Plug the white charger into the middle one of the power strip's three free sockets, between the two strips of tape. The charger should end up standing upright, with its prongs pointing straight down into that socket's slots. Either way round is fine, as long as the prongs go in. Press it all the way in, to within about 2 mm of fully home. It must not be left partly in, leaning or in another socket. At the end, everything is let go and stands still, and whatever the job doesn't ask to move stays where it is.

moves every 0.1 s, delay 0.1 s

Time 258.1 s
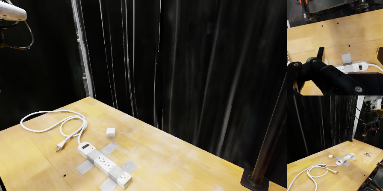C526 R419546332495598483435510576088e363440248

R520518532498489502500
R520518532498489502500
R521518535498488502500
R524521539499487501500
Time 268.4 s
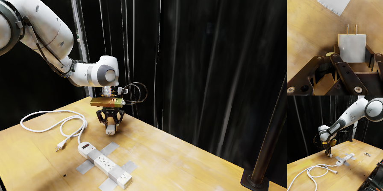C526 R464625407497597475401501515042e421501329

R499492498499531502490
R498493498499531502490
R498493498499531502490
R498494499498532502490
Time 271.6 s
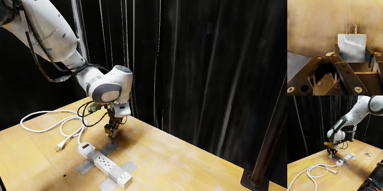C526 R466629405478597510539499592042e424493324

R496501500500504502490
R496501500500504502490
R496501500500504502490
R496501500500504502490
R496501500500504502490
R496500500500503502490
R497500500
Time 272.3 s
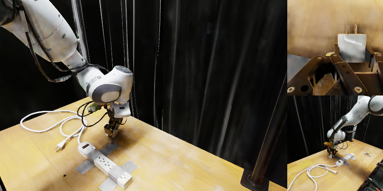C526 R465629405477597511541499591042e424493324

R497500500
R497500499
R498500499
R498500499
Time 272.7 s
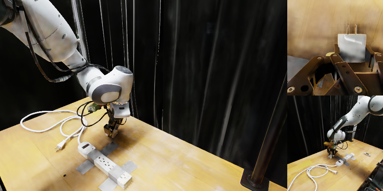C526 R465629405477597511542500591042e424493324

R498500499
R498500499
R498500499
R498500499
R498500499
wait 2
R499500499499500500530
R499500499499500500530
R499500499499500500530
R501499500500500500523
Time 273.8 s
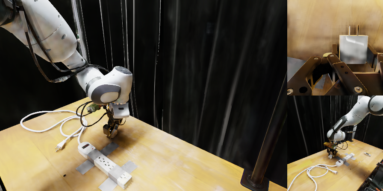C526 R464630405476596511542500591054e424493324

R505497501500500499514
R507496502500501499505
R506496502
R504496503
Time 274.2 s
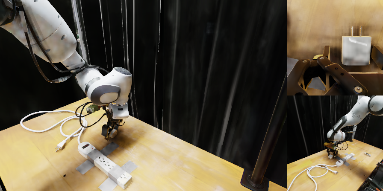C526 R464630404476597510542501591073e424493324

R502496503
R501497503
R500498501
hold
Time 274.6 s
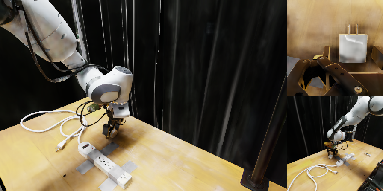C526 R465630405477597511543500590073e424493324

hold
R499497499502499504500
R499494499503499507500
R499492500506499513500
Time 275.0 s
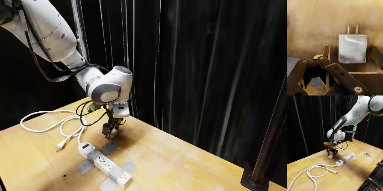C526 R465629405476597510543501590073e424493323

R499491502510499518500
R500493504513499522500
R502497505514499523500
R502503507515499523500
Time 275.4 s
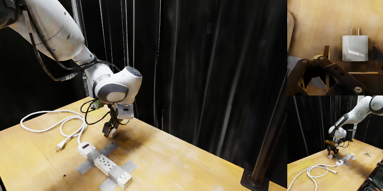C526 R463625403461591515543504590073e430494319

R502508510515500523500
R501512512514500520500
R502515513513500518500
R503514513511500512500
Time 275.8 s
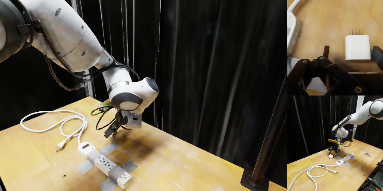C526 R463625402442578523542505591073e438501314

R503512513509500507500
R503508512507500504500
R502505511506500502500
R503503510505501502500
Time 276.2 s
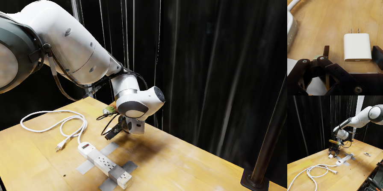C526 R463627403436573526542504591073e441508313

R503504508505501501500
R503504505504501501500
R502504502
R502503501
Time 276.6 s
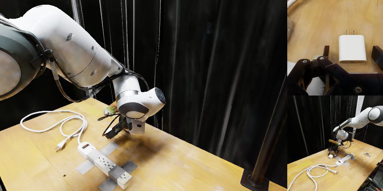C526 R463628405436571529542501591073e441510313

hold
hold
hold
hold
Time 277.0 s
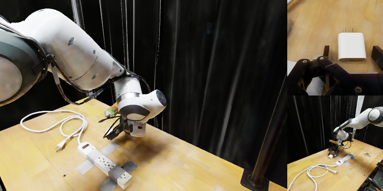C526 R464628406435570530542500591073e442512312

hold
hold
hold
R500500499499500499460
R500500499499500499460
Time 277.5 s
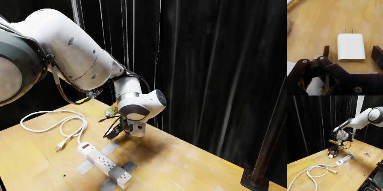C526 R464628406435570530542500591072e442512312

R500500499499500499460
R500500499499500499460
R500500499499500499460
R500500498499500500460
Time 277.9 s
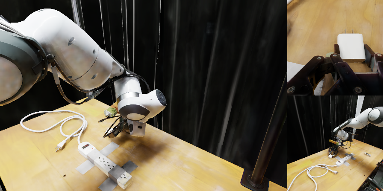C526 R464628406436570530542500591042e442512312

R500500498499500500460
R500500498499500500460
R500500498
R500500498
R500500498
R500500498
R500500498
R500500498
R500500498
R500500498
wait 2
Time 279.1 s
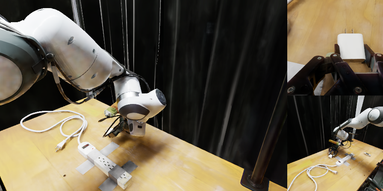C526 R464628406436571530542500591042e441511312

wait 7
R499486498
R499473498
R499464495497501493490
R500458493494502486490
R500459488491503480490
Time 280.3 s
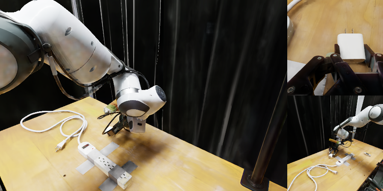C526 R465624405438573529543501590042e440506312

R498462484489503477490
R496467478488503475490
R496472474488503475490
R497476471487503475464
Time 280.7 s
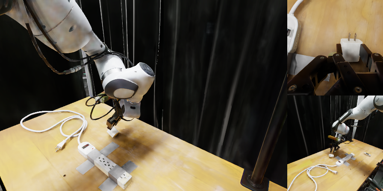C526 R466614401456587522546501589032e432487313

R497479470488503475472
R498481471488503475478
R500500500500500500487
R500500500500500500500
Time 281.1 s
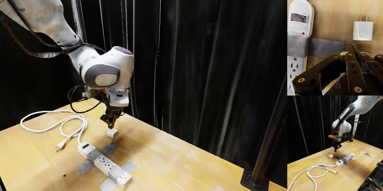C526 R466609392477597510550503587002e422473314

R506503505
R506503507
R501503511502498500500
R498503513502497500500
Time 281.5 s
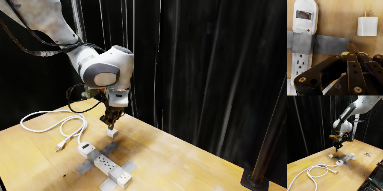C526 R468609389477597510552504585000e421472313

R498503513502497500500
R500503512502497500500
R503503509
R504503505
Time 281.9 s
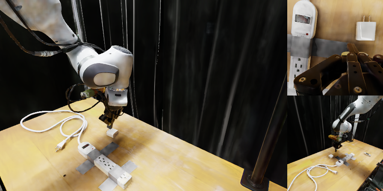C526 R466609392476596510550503587000e421472313

R504502502
R503501500
hold
hold
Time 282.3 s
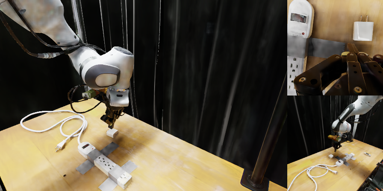C526 R467610393476597511549502587000e422474314

hold
R499499500
R498499500
hold
hold
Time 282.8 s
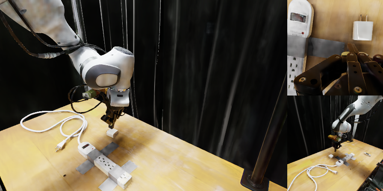C526 R467610393476596511549502587000e422474314

hold
hold
R499499503503501504540
R499499508505501508540
R498501516509502515540
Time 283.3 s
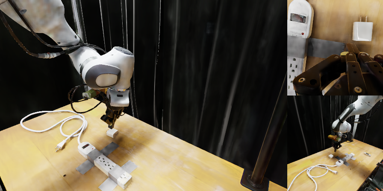C526 R467610393475596512549502587007e423474313

R498502522513502521540
R499506526514502523540
R500508525514502522540
R499509525512502519534
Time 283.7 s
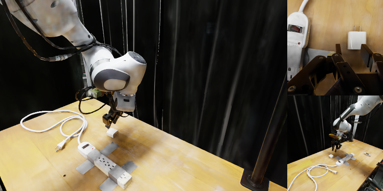C526 R466609397460589522550502586043e430479311

R498508520509501513525
R496507518507501511516
R495507516507501511508
R495507515507501511500
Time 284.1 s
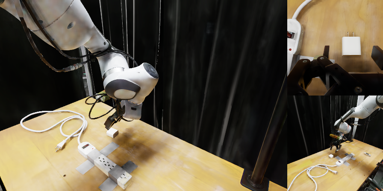C526 R467612401450581529551501586073e436487309

R496508513507501512500
R497509512508501512500
R498507511506501510500
R498505509505501507500
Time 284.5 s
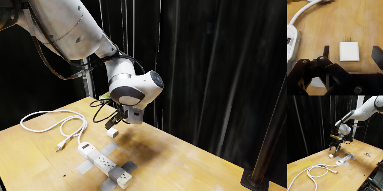C526 R466613403443575534552501586073e439492309

R497502508503501505500
R496500508502501504500
R495499507502500503500
R495499506501500503500
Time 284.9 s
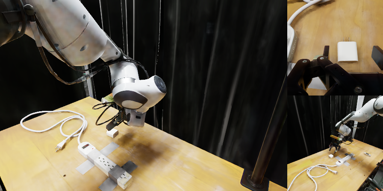C526 R467614404441572536552500585073e441495308

R496501504
R498502502
R499503501
R500502500
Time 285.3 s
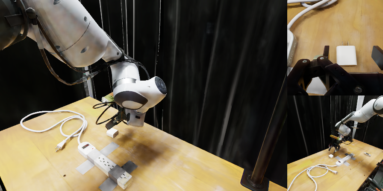C526 R466614405439570537552500585073e441496309

hold
hold
R501500498
R501500498
